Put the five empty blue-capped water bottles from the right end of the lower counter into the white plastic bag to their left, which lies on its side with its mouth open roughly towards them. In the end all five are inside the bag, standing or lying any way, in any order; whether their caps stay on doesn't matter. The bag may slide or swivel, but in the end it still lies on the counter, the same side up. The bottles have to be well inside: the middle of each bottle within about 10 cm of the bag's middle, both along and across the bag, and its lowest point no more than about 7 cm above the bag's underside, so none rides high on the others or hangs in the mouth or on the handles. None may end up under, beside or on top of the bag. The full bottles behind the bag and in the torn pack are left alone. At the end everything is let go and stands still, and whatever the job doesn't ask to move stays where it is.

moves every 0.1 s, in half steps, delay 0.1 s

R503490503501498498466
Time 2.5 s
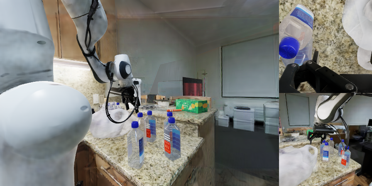C502 R488534432514596523432492573089e449424313

R507482504502496494466
R513466504503492490470
R520450504505488485480
R532438493508486482491
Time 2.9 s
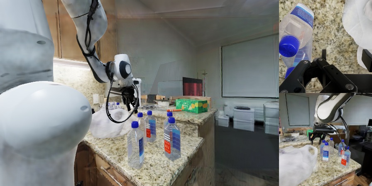C502 R488533432515596524431493572060e449424312

R543434478511486478500
R565436441517482474500
R582442406522480471500
R589460390522480469500
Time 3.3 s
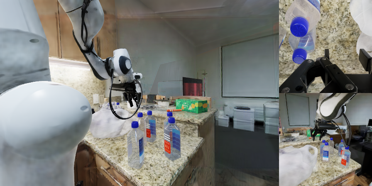C502 R494525431521593530425495566056e445424306

R585474384524480470500
R558490416518484476500
R536502446513488485500
R515506478507492490500
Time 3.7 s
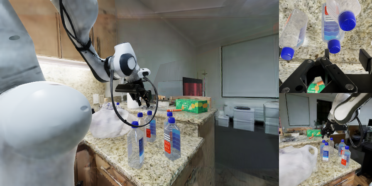C502 R508523416530586542420499560056e441425294

R509506497506494494500
R505502504504494495500
R505500504503496497500
R507498504
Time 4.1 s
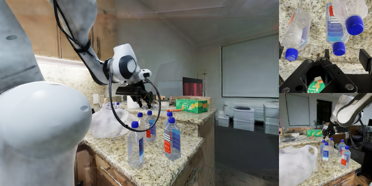C502 R509524415531585544419499559056e440426293

R507498504
R505498504
R505500504
R503500503
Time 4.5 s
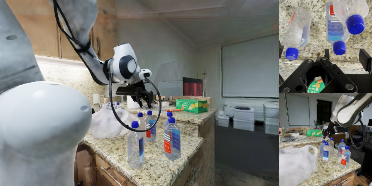C502 R509523415531584544419499559056e440425293

hold
hold
hold
hold
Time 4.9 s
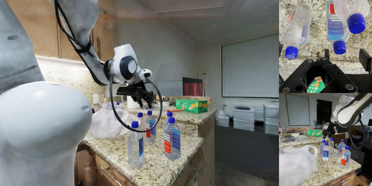C502 R509524416531584545418500558056e441425294

hold
R505508506
R508516513
R520536529
R529552541498504499500
R536558547498506499500
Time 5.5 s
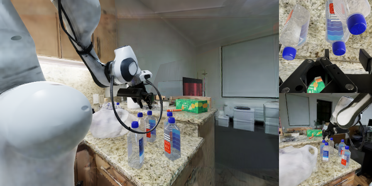C502 R510526417531583545418500557056e443425297

R538556552499508502500
R533542548499508502500
R527530542501508503500
R518514531501506503500
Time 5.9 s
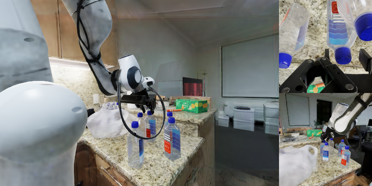C502 R514534422532584544418501557056e448424307

R512504521501506503500
R508496513501506503500
R507492511501506503500
R506492508502506501460
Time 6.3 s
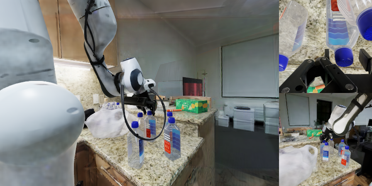C502 R515536424532584544418501558056e451424311

R506494508501506503460
R505496506499504502460
R503498503499504502460
R502502501497502501469
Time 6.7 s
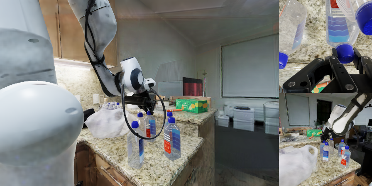C502 R516535425532583545419500559031e451424311

R501502498497502501470
R501502498498500499470
hold
hold
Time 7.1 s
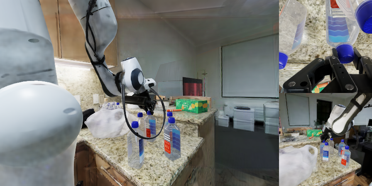C502 R516535425532584544420499560031e451424312

R499502496
R499502496
R499502496
R499502496
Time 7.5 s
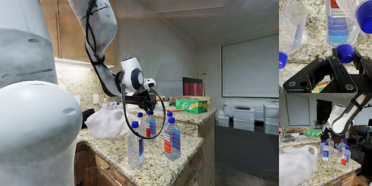C502 R516535426532584544420500559031e451424312

R499502496
R499502496
R499502496
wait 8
R501496498
R501490498
R506478502501502498490
R512466508503502497490
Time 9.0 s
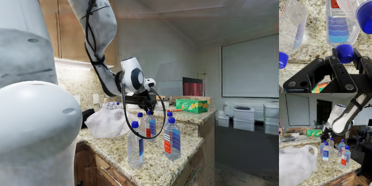C502 R516535425533584543420500560031e450424312

R526452525508506496490
R540438540513510493490
R548436555512516495490
R550438566510522501490
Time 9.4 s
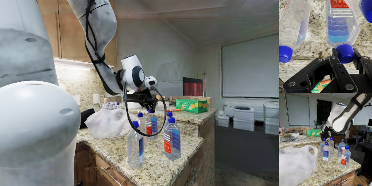C502 R519531426535583543422501562031e450424311

R537450570505528518490
R525460575500532534490
R508476576493538550490
R491488581491540562490
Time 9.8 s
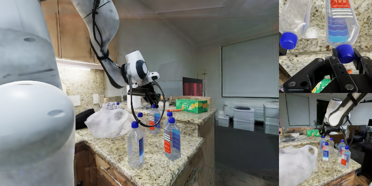C502 R525525430534588534435496576031e452425315

R485502588488542570490
R488514593490544572490
R495528597489546574490
R500538601489548574490
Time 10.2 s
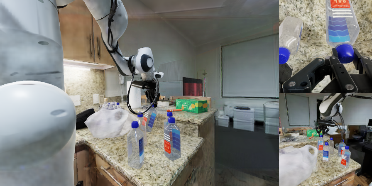C502 R523526435513597521455487588031e460426321

R501544603487548574490
R500546605487548574490
R499544604487548574490
R497542604489550574490
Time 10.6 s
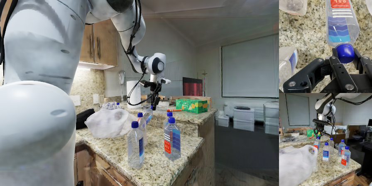C502 R521532442483598512484486598031e475433334

R495542603489550574490
R493542603489550574490
R489536593491542562490
R486530586494534551490
